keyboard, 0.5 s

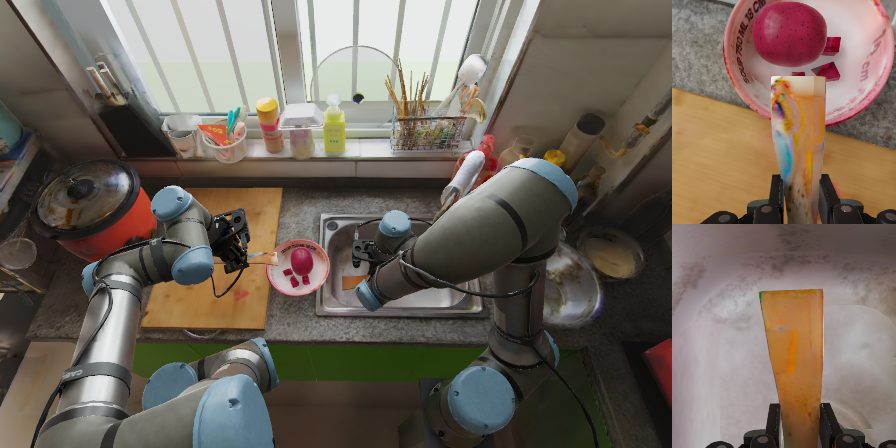R 95 1101 530, -16 99 -1, 2 1 100, 28. L -263 883 479, 26 96 10, 27 2 -96, 25. Camera 1187, -1 83 56, 100 2 0

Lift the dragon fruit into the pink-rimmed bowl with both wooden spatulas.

R> d14 f36 s14 i1 e2 j6 x28 L> x24
